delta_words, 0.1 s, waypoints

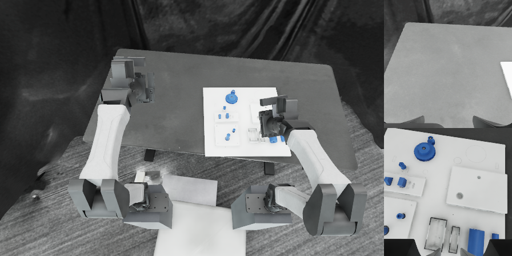R 295 781 397, -7 81 58, 99 -4 17, 29. L -193 641 476, 2 66 75, 100 1 -3, 74. Camera 871, -1 88 47, 100 1 0

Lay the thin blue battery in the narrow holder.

R right 49 up 14 away 11 tipaway 1 cw 4 tipright 2 open 1 L right 0 tipaway 0 open 1
